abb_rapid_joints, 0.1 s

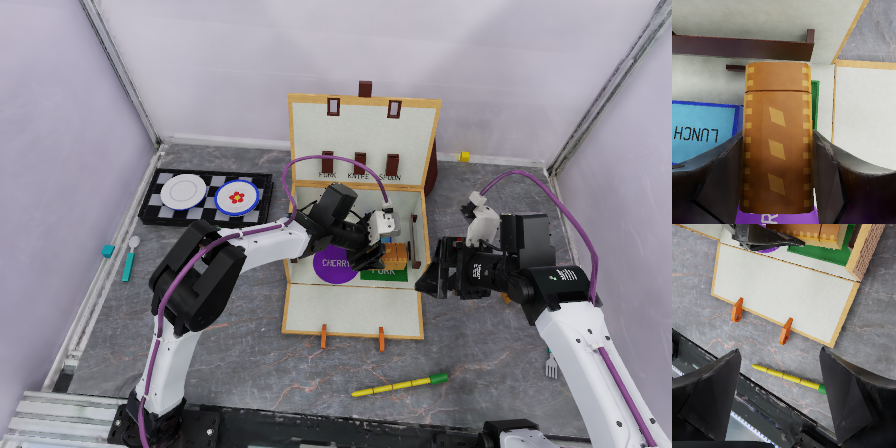R joints 9 67 60 -45 -28 8, 257 -175 209, 46 55 -70, 31 -83 -45, 70. L joints -36 124 85 -2 37 31, 385 -86 72, 12 -84 -52, -99 -12 -3, 50. Camera -83 -12 884, 55 3 -83, 8 -100 2
T_ROB_R: MoveAbsJ [9.0,66.9,60.1,-45.2,-27.9,8.5], vmax, fine, tool0;
T_ROB_R: g_MoveTo 69.5;
T_ROB_L: MoveAbsJ [-36.3,124.2,84.7,-2.0,37.0,31.0], vmax, fine, tool0;
T_ROB_L: g_MoveTo 49.9;

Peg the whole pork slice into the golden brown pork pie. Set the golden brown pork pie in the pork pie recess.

T_ROB_R: MoveAbsJ [9.0,66.9,60.1,-45.3,-27.9,8.5], vmax, fine, tool0;
T_ROB_R: g_MoveTo 70.2;
T_ROB_L: MoveAbsJ [-36.3,126.6,86.9,-3.0,42.0,32.5], vmax, fine, tool0;
T_ROB_L: g_MoveTo 7.1;
